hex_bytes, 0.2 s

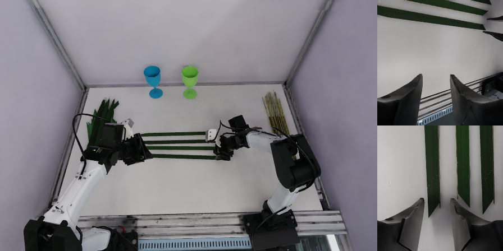R 123 950 466, -68 73 7, 7 -3 100, 35. L -171 808 384, 42 76 50, 86 -51 6, 36. Camera 985, -1 84 55, 100 1 0

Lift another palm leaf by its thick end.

8008008008027F57F49858078007FE8008008009A9
